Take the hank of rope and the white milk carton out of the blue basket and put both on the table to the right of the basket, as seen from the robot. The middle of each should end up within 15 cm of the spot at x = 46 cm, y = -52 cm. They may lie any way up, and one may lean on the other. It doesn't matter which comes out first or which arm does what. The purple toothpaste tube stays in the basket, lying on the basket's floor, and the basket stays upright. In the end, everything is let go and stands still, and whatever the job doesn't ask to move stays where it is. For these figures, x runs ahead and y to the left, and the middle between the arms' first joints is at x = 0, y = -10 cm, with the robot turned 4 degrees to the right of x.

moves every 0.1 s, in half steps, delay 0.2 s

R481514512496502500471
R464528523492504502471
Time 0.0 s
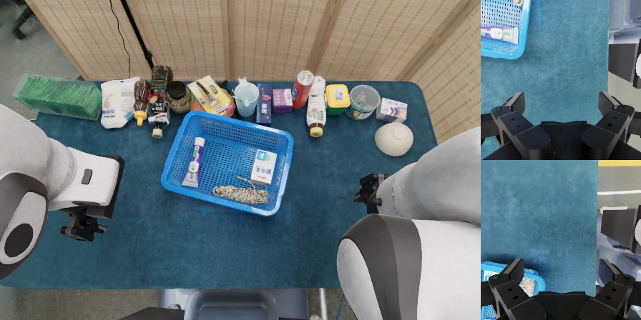C568 R556634274501600499495499400085e549551156 L433636284500600500493500400085e424550166

R442542536487506502474
R426556549486508503488
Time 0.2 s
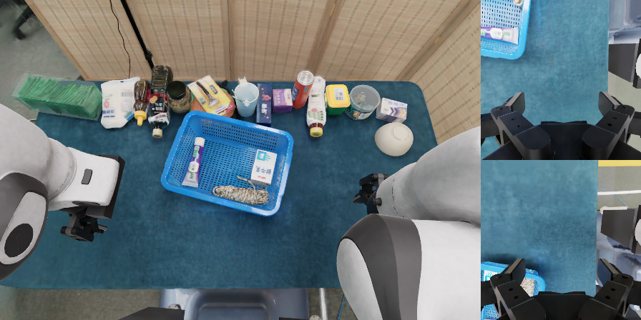C568 R556634274502600499495499400075e549551157 L433636284500600500493500400085e424550166

R417562558482508505500
R437550548484508504500
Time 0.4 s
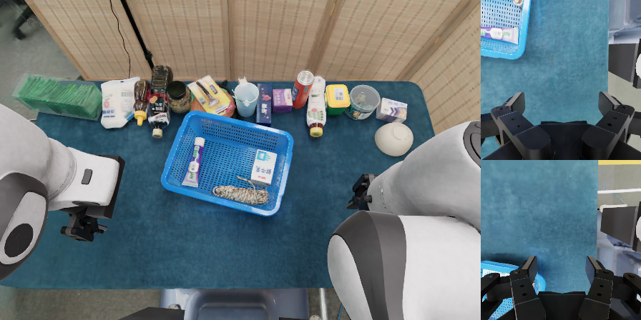C568 R553636276501600497494497400056e549549159 L433636284500600500493500400085e424550166

R438550550484508504500
R436550551484510504500
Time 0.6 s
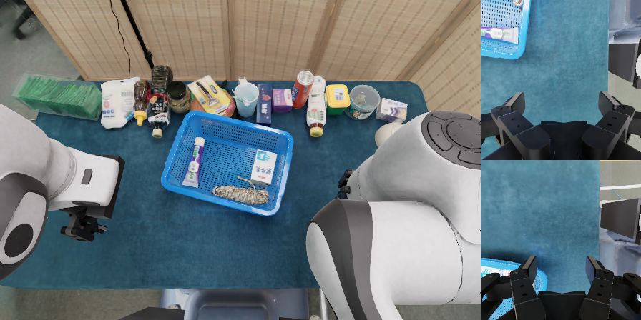C568 R548640279501600494493494400056e549547166 L433636284500600500493500400085e424550166

R426552554485510506500
R439542543487508505500
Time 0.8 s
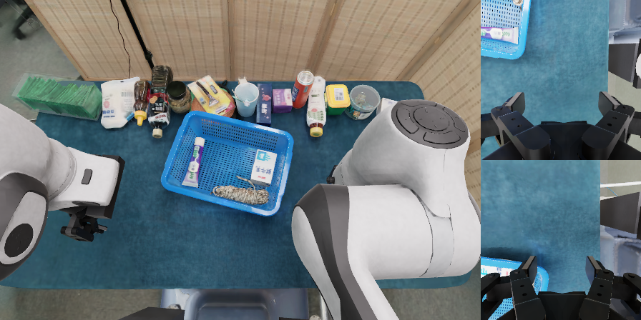C568 R544644282501600491492491401056e549545173 L433636284500600500493500400085e424550166

R435546545487508505500
R432550546485510506500
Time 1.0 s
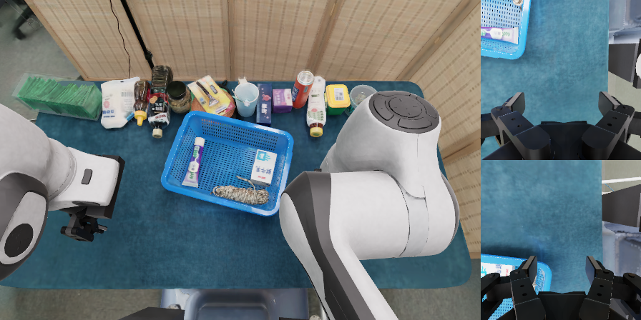C568 R540647284500599488490488401056e549543179 L433636284500600500493500400085e424550166

R423554551485510506500
R436544542487508505500
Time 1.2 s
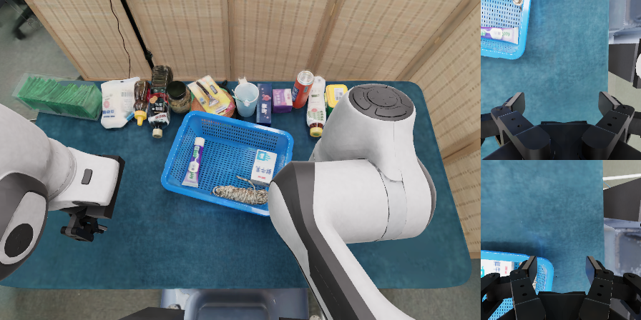C568 R536649287499599485489485402056e549543185 L433636284500600500493500400085e424550166

R432548544486508503500
R432552546484510504500
